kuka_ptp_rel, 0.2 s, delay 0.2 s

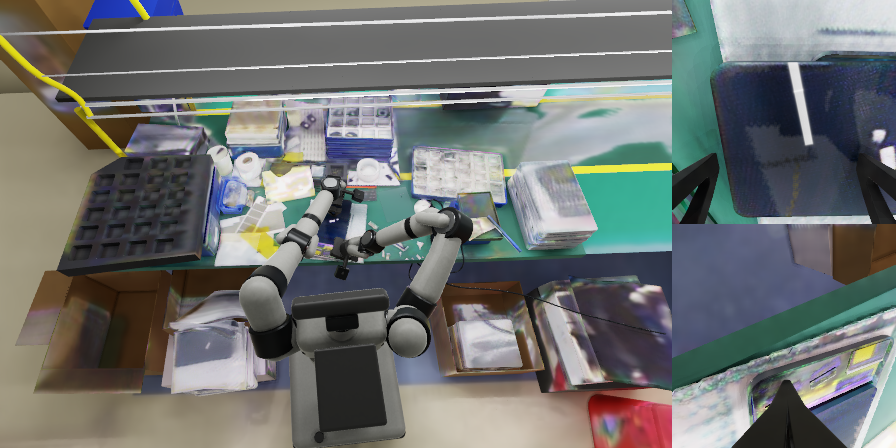R joints 59 163 62 -132 4 8 -15, 357 -14 23, 23 41 -89, 23 86 45, 0. L joints -40 -20 -23 -37 -74 11 -79, 566 -31 32, -2 0 -100, -96 27 2, 89. Camera -181 13 1263, 47 -3 -88, -9 -100 -2

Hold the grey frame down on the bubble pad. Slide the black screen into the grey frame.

R: PTP_REL {A1 -0.20, A2 0.27, A3 -0.04, A4 -0.11, A5 0.27, A6 0.18, A7 0.16}
L: PTP_REL {A1 -0.14, A2 0.18, A3 -0.37, A4 0.05, A5 0.50, A6 0.04, A7 0.08}
